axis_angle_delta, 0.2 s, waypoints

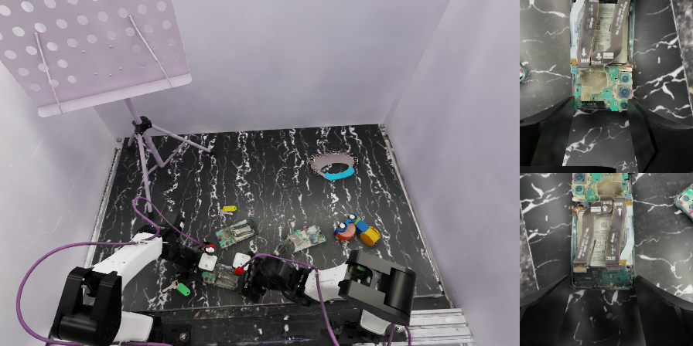R 151 50 20, 25 83 -50, 96 -28 0, 69. L 185 168 33, -17 -65 -74, -96 27 -1, 60. Camera -93 -18 974, 56 0 -83, -4 -100 -3

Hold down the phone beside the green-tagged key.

right position: 0.0 0.0 0.0; rotation: 0.22 0.86 -0.46 0.2; gripper: 6.2
left position: 0.0 0.0 0.0; gripper: 5.5
